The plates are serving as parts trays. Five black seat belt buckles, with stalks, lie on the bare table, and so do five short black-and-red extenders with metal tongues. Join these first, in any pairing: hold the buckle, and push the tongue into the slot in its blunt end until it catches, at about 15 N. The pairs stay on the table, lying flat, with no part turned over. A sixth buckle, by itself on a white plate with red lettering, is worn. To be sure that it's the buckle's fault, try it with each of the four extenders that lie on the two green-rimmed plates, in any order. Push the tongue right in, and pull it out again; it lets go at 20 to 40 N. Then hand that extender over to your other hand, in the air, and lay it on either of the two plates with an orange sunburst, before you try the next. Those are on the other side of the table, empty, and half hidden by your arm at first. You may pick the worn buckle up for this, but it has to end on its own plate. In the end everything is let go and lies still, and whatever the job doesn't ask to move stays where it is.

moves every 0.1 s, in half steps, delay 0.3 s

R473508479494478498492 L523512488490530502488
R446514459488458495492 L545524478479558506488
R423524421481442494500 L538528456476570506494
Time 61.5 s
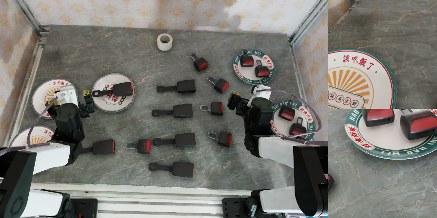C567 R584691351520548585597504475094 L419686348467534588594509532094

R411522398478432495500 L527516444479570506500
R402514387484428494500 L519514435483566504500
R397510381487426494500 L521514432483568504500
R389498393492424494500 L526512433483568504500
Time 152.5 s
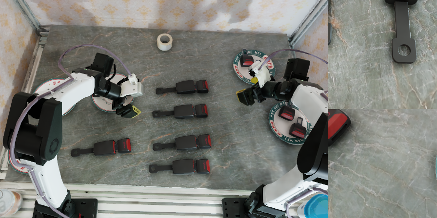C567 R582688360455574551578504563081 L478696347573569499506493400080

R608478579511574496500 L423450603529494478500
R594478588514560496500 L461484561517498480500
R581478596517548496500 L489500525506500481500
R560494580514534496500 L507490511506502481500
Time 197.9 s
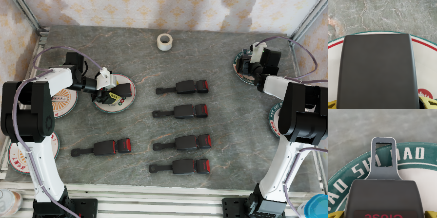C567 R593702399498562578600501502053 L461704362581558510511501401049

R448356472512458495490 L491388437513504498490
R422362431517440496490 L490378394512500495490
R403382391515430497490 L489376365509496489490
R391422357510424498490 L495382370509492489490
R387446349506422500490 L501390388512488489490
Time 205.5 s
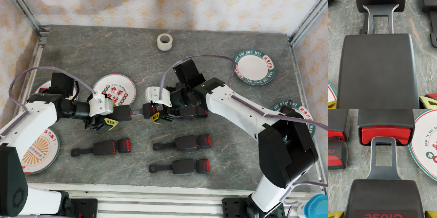C567 R492679331423564493487496599053 L464681328580558512513503401049

R518498500 L492506503
R518498500 L493506502
R520498498 L493506502
R518498500 L495506503
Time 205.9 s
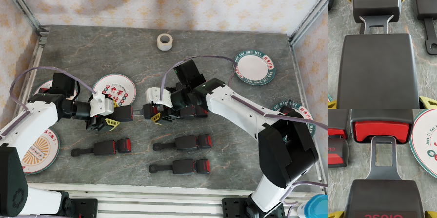C567 R493679331423564493487496599053 L466680328583555511511502401049

R517498499 L493506502
R514496496 L493506502500498506490
R510494495 L492506503500498506490
R505492494 L492506503500498506490
R501490496 L492506503500498506490
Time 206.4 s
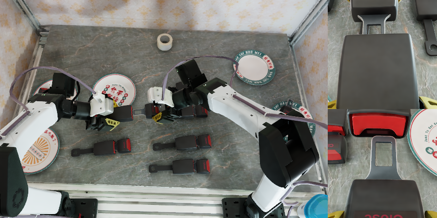C567 R494680331423564493487495599053 L466680327583555510511502401049

R500488497 L493506502500498506490
R500488500 L495506503500498506490
R497488500 L495506503500498506490
R497488500 L495506503
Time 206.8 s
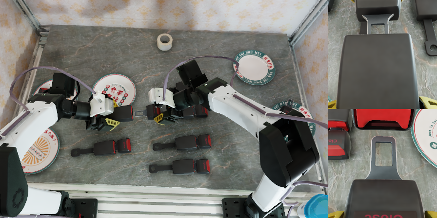C567 R495681330424565492487497599053 L466680327583555510511502401049

R499488502 L496504502
R499488502
R499490502
R499494502
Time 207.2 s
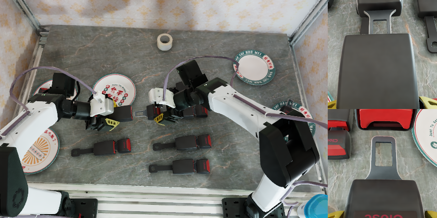C567 R495680330424565492487498599053 L466681328582556511512502401049

hold
hold
hold
R498502506
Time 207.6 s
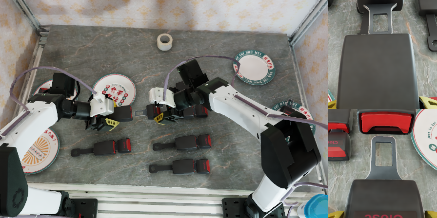C567 R495679330424564492487497599053 L465681328582557511512502401049

R497508510500502500490
R491504511
R485502511
R481502510502502501490
R478500510
R478504507
R476508503502500501490
R476508503
R479510503
R480510504
R482510506
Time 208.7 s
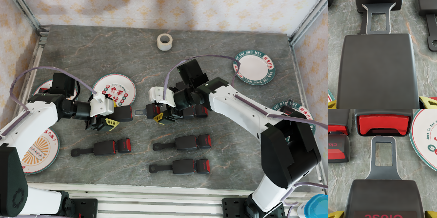C567 R495679330423564492488497599053 L465681328582557511512502401049

R482510506
R482510506
R485510505
R491512508
R494512508
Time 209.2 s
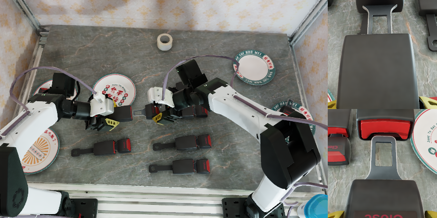C567 R494679330423563492487497599053 L465681328582557511512502401049

R495508506
R496504505 L503496500
R502500504 L503496500
R505500504 L503496500
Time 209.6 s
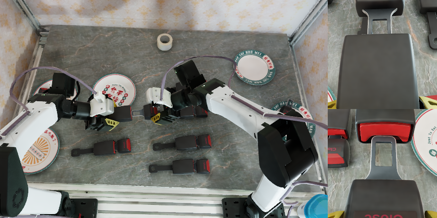C567 R492680330423563492487497599053 L465681328581558511512503401049

R505500504 L503496500
R506500502 L501496498
R504500501
R504502501
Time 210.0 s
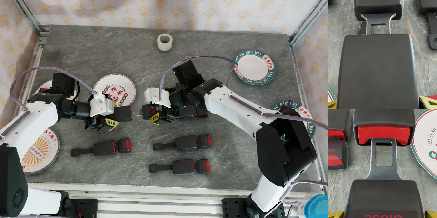C567 R492680331423563492487496599053 L465681328581558511512502401049

R504502498
R504502498
hold
hold
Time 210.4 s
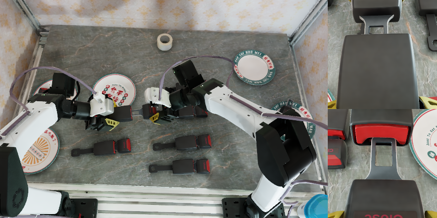C567 R492680331423564493487496599053 L465681328582557511512502401049

R491496495500500497490
R482492493
R462480489502496504490 L510492498502504494490
R440468481502490513490 L520482496503508490490
R431462476504486517490 L526476494505510485490
R429458476505484522490 L531474492506512484490
R421446469505480528490 L538468490507514480490
R411436463506476534490 L546460486508518475490
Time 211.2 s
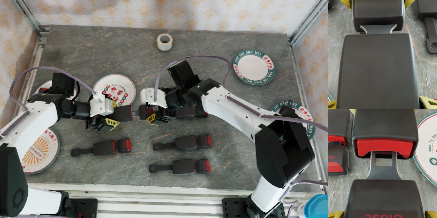C567 R489679330424564492486496599053 L466680328582556511512502401049

R407432458507474538490 L550458485508520472490
R403426454509472539490 L554454483509520471490
R400422451509468542490 L558450481508522470490
R395416447512466544490 L561446481509524468490
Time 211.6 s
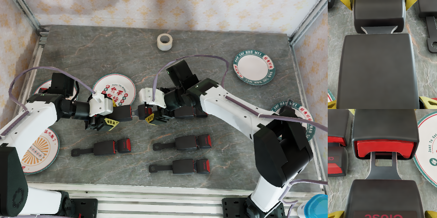C567 R488679330424565492487496599053 L465680328582556511512502401049

R396414446511464546490 L562446479510524467490
R412420452511468543490 L555450484510522469490
R434444470508478531490 L539464491508514478490
R456466486504488520490 L523480498506508490490
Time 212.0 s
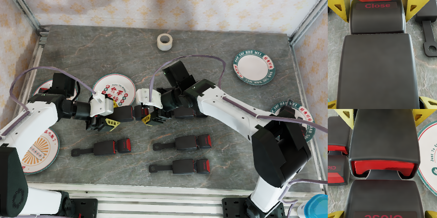C567 R485678329423564491486496599053 L466680327583554510511501401049

R470480495504494511490 L512490502504504495490
R485496503502500504490 L502500504503500503490
R483494501 L502500504
R482494500 L502500504
R482494500 L503498503
R482494500 L503498503
R482494500 L503500503
R482494500503498505490 L503498503
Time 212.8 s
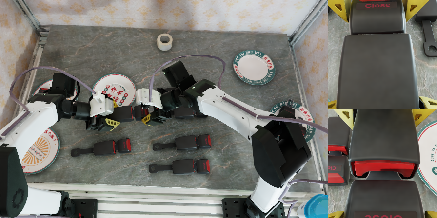C567 R485678329423564491486496599053 L466680327583554510511501401049

R483494501503498505490 L503498503
R483492501503498505490 L505498504
R486490501503496505490 L506496502
R487488500503496505490 L507494501
R489488501503496505490 L507492501
